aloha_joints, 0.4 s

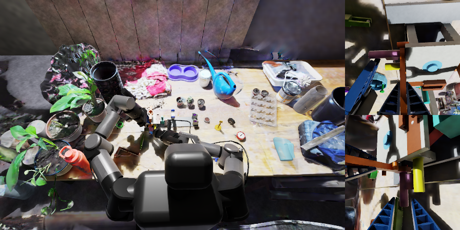R joints -52 -30 61 -101 -23 41 10, 426 145 48, 50 68 -54, 2 -62 -78, 23. L joints -69 51 -44 -66 97 84 -24, 480 152 100, 1 -42 -91, 100 -1 1, 8. Camera -89 27 1154, 51 -2 -86, -3 -100 1
[-1.211, 0.895, -0.777, -1.154, 1.686, 1.461, -0.425, 0.08, -0.905, -0.527, 1.069, -1.759, -0.396, 0.708, 0.183, 0.23]

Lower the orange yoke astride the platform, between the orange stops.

[-1.253, 0.874, -0.810, -1.156, 1.648, 1.481, -0.472, 0.00, -0.892, -0.565, 1.059, -1.822, -0.400, 0.734, 0.193, 0.24]
